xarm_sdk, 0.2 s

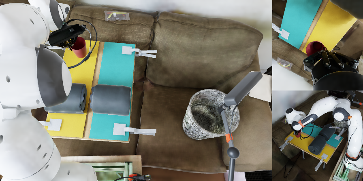R 603 68 635, 0 -14 -99, -45 88 -12, 4. Camera 3 -204 1413, 43 -6 -90, -1 -100 6
arm.set_servo_cartesian([603.4, 67.7, 634.8, -173.0, -3.7, -153.2])
arm.set_gripper_position(43)

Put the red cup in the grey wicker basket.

arm.set_servo_cartesian([598.1, 69.7, 642.6, -173.8, -5.0, -153.0])
arm.set_gripper_position(2)
